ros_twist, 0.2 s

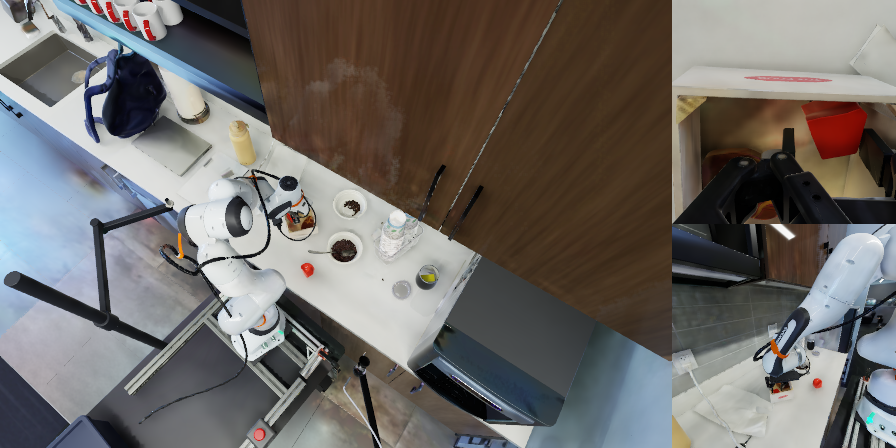R 392 277 44, 5 13 -99, 42 90 14, 45. Camera -59 -449 1602, 32 32 -89, 71 -70 0

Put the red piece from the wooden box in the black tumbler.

twist: {linear: {x: -0.001, y: -0.002, z: 0.001}, angular: {x: 0.00, y: 0.00, z: 0.00}}
gripper: {position: 0.045}
